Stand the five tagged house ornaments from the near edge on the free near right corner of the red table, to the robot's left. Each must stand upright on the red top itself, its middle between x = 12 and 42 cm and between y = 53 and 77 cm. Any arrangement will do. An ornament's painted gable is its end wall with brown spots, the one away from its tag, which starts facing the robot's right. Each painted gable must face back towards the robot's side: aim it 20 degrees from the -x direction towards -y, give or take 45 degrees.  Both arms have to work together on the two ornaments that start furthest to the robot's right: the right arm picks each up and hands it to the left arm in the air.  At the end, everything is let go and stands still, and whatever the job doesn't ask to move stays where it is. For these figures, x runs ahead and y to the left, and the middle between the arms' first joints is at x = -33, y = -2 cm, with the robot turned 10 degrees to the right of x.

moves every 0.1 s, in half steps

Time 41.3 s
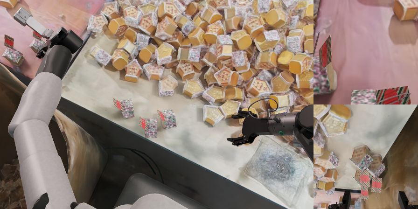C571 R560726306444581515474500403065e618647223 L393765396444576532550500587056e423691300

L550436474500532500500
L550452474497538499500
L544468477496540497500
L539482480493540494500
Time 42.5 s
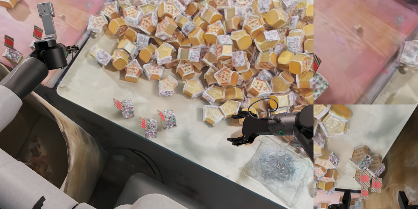C571 R560726306444581515474500403065e618647223 L421751385490587549598500520056e395671283

L536492483488538499500
L537488485490538498500
L533486487491536500500
L537488485490538502500
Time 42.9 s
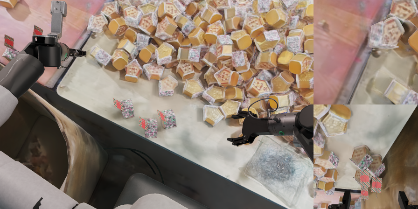C571 R560726306444581515474500403065e618647223 L429749381503590543600500492056e395669283

L537490485490538502500
L538490487490536502500
L538492487490536502500
L540492486492538502500
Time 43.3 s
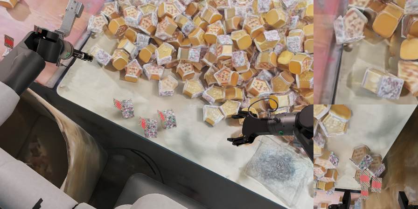C571 R560726306444581515474500403065e618647223 L436748378512593534594501465056e396669284

L537492485492538502500
L533494485492536502500
L533494485495536503500
L530496484495538503500
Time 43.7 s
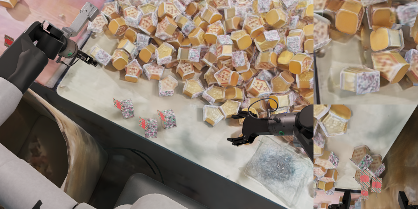C571 R560726306444581515474500403065e618647223 L442747375517595526583501444056e397669286

L530496484495538503500
L527496487496538502500
L526498485499538503500
L524500485497538504500
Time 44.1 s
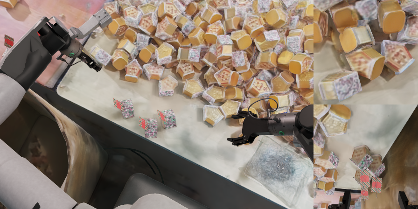C571 R560726306444581515474500403065e618647223 L448747371521596517561500421056e398668288

L525500482497538504500
L524498485499538503500
L522498485499540503500
L524500485499540503500
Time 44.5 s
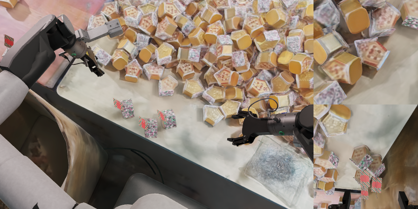C571 R560726306444581515474500403065e618647223 L452747367523597509535500406056e400668290

L522500485499538503500
L521500484499538503500
L522500485499538503500
L524502485499538503500
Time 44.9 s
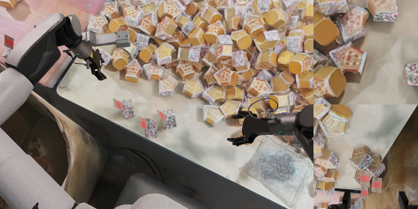C571 R560726306444581515474500403065e618647223 L456747364522597503512500401056e402668292

L524502485499538503500
L523502483499540503500
L520504482502540504500
L520506482502538504500
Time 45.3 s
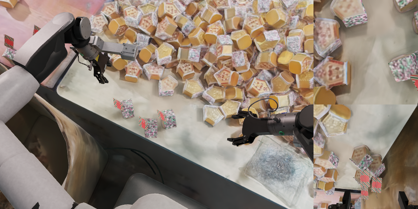C571 R560726306444581515474500403065e618647223 L460748360519598496480500402056e404669295

L521506479501538502500
L524506480501540502500
L521508479501540502500
L523508478501540502500e510490513
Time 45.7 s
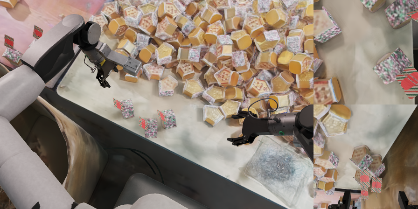C571 R560726306444581515474500403065e618647223 L464750356516598492453500412056e406670296

L520510477502540504500e510486513
L519508480502540504500
L521510479503540501500
L520510477503540501500
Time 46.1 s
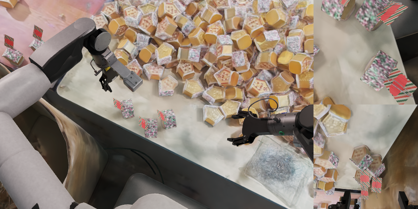C571 R560726306444581515474500403065e618647223 L467752352511599490430500429056e408668299

L519512475501540502500
L521512475501540502500
L521512475503540501500e512486512
L513506485502522499500e507480510
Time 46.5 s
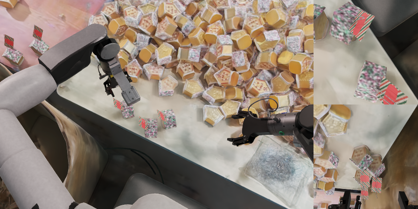C571 R560726306444581515474500403065e618647223 L471754347507599488414500450056e410668300

L510504489501520502500
L512504488503524501500
L515506484502526499500
L509504491500514500500
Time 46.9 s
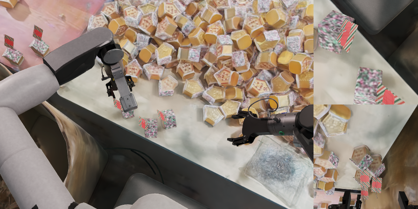C571 R560726306444581515474500403065e618647223 L472755345505599489407500462056e411667301

L507504492500510500500e508484507
L507504492500514500500e506480508
L507502492502516499500
L510502493502516499500
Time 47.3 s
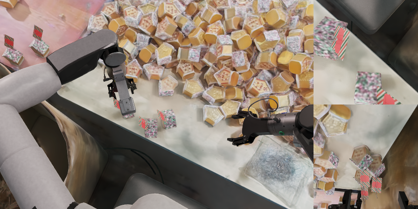C571 R560726306444581515474500403065e618647223 L474756344503599489404500472056e413664302

L508504489500516500500
L507502492500510500500
L505500496e504484505
Le504484505
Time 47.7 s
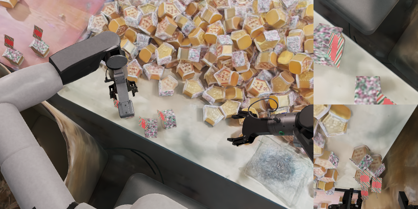C571 R560726306444581515474500403065e618647223 L474757342502599489403500477056e413664303

hold
L504500500
L504500500
hold
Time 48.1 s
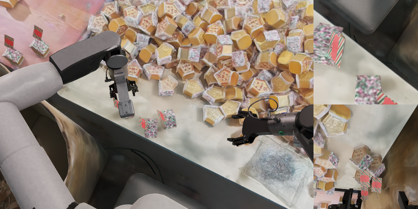C571 R560726306444581515474500403065e618647223 L475756343503599489403500478056e414663303

hold
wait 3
L501514497497500499507
L502528495496500500507
L499544489494500501505
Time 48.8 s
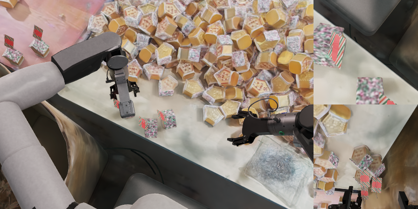C571 R560726306444581515474500403065e618647223 L476760342503599487403500477062e415664304

L499546487493502499500
L497540488493502499500
L495524494e512494507
L497520495e512492507
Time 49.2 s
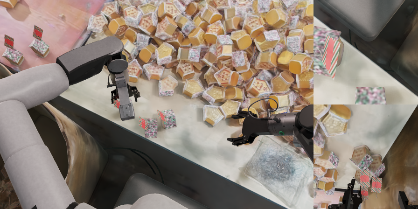C571 R560726306444581515474500403065e618647223 L476766340504599483402501478062e417665305

L497518499498500501500
L499518498
L498516496
L497516495496500502500
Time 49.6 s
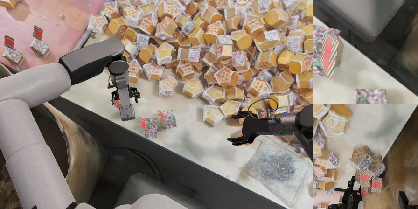C571 R560726306444581515474500403065e618647223 L476769340504598483403500478062e419665306

L497514495
L497514495497502499500
L497514495
L496512497e510492507
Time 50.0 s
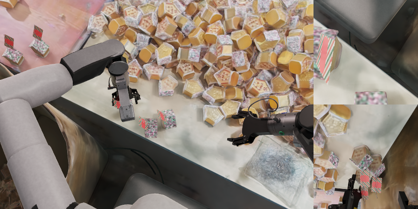C571 R560726306444581515474500403065e618647223 L476772340505598481402501478062e420666307

L498506496e510490507
hold
hold
hold
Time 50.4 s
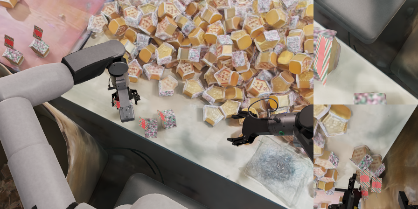C571 R560726306444581515474500403065e618647223 L475772340505598481402500478062e420665307

hold
L500500500498500501460
L500500500498500501460
L498500501500500500460
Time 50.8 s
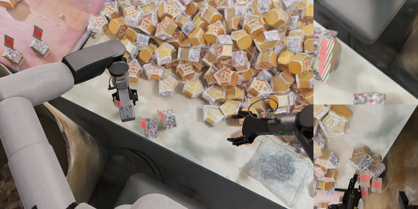C571 R560726306444581515474500403065e618647223 L476772339505598481402500478046e421665308

L498500501500500500460
L500500500500500500460
L500500500500500500460
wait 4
L496472502503492501490
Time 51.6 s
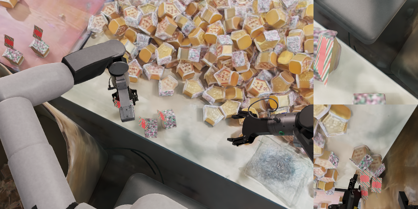C571 R560726306444581515474500403065e618647223 L476772339505598481402500478046e421665308

L491444504504484503490
L487422510506474499490
L485414516506466499490
L483432519504462500490
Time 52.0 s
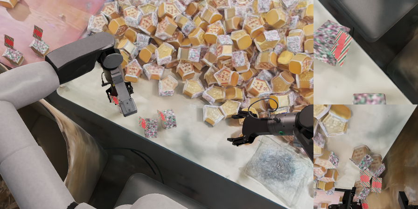C571 R560726306444581515474500403065e618647223 L472757341506599485409499458046e412660303

L487452524504462498490
L484472523502462499490
L483478526499460498490
L483484526499460498490
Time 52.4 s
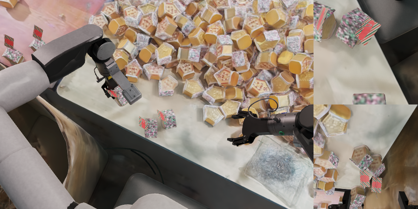C571 R560726306444581515474500403065e618647223 L470752345510599487422500438046e409658300

L480488529499460498490
L481490526499460498490
L480490529499460498490
L481490526499460498490
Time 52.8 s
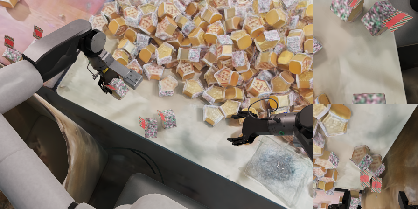C571 R560726306444581515474500403065e618647223 L466750350515598490446499416046e406658298

L482490528501460497490
L481492526501460497490
L481492526499460498490e492492493
L481494525499460498490e493492494
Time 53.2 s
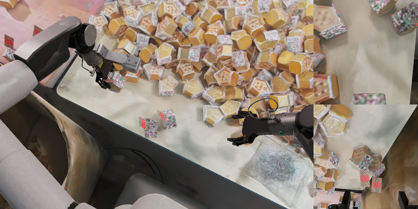C571 R560726306444581515474500403065e618647223 L462749355519598494472499404046e404657296

L479494525502460499490
L478496524502460499490
L481496520500462500490
L483496519500462500490
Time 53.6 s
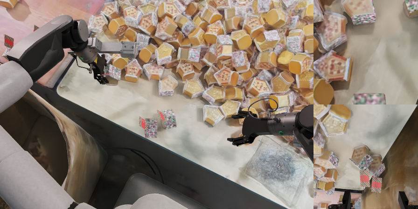C571 R560726306444581515474500403065e618647223 L459748360520598500500500400046e403657295

L481498520501460497490
L478498519501460497490
L477500517500462500490
L482500517500462500490
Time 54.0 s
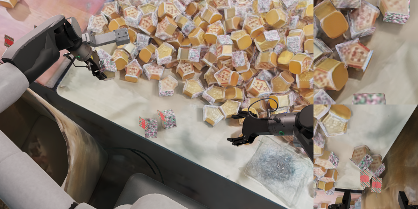C571 R560726306444581515474500403065e618647223 L455747363520598505525500403046e401657293

L482500517500460500490
L478498519500460500490
L478498519502462499490
L478500519502460499490
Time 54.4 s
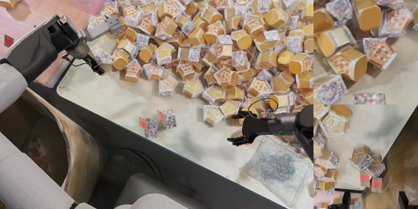C571 R560726306444581515474500403065e618647223 L452747367519598512551500414046e401658292

L477500517500460500490
L479500516500462500490
L477500517500462500490
L475502516500462500490
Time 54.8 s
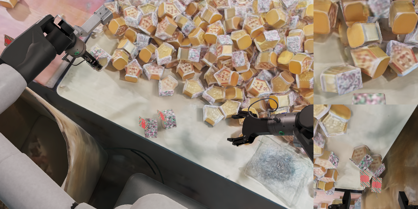C571 R560726306444581515474500403065e618647223 L448747371516597517574500432046e400659292

L472502515500460500490
L470504512500460500490
L466504512501462502490
L460506510501462502490
